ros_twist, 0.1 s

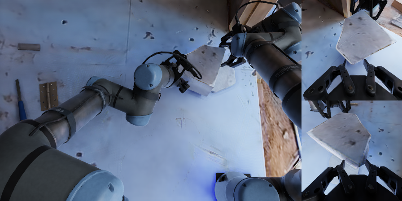R 534 -249 85, -14 61 -78, 98 22 0, 70. L 434 -85 105, 35 -42 -84, -77 -64 0, 60. Camera 74 16 973, 29 2 -96, 3 -100 -1

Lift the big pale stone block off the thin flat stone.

right_twist: {linear: {x: 0.002, y: -0.001, z: 0.008}, angular: {x: 0.05, y: -0.02, z: 0.03}}
right_gripper: {position: 0.070}
left_twist: {linear: {x: -0.001, y: 0.000, z: 0.007}, angular: {x: -0.02, y: -0.05, z: -0.03}}
left_gripper: {position: 0.060}
